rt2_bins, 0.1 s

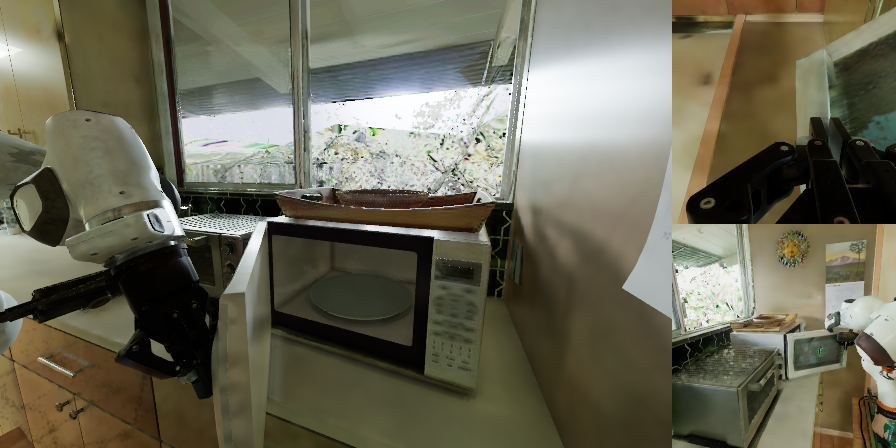R 203 -321 178, 4 -46 -89, 100 8 0, 10. Camera 31 -590 422, 86 47 -18, 48 -88 0

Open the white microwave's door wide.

0 126 132 128 129 128 126 255
